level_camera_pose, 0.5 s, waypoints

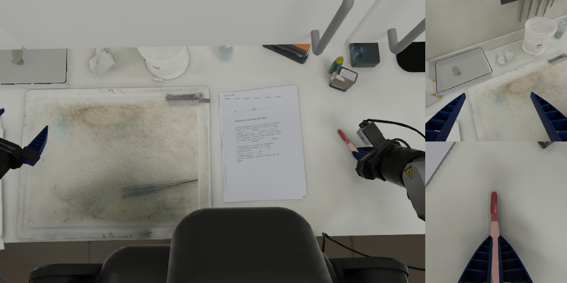R 387 1107 170, -24 91 33, 82 0 58, 8. L -419 902 205, 28 59 76, 93 2 -36, 102. Camera 1120, 0 98 18, 100 0 0
R597777293476591533582500558008 L395726301528559576593502464102

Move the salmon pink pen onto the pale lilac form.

R597767293476591533582500558000
